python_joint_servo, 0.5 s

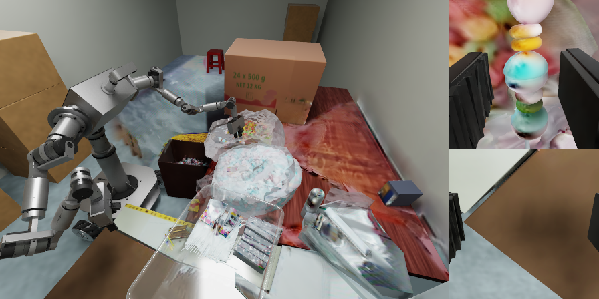R joints 158 -21 -64 -112 87 141 6, 259 -484 207, -5 5 -100, 62 -78 -7, 72. L joints -32 84 -125 -41 30 95 28, 638 370 74, 22 -10 -97, -43 -91 0, 37. Camera 814 -802 968, -18 74 -65, 97 24 1
right.servo_j([2.764, -0.368, -1.119, -1.949, 1.515, 2.467, 0.113])
right.gripper.move(0.072)
left.servo_j([-0.564, 1.462, -2.188, -0.716, 0.527, 1.654, 0.494])
left.gripper.move(0.037)

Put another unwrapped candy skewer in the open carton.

left.servo_j([-0.563, 1.459, -2.191, -0.695, 0.527, 1.640, 0.489])
left.gripper.move(0.038)
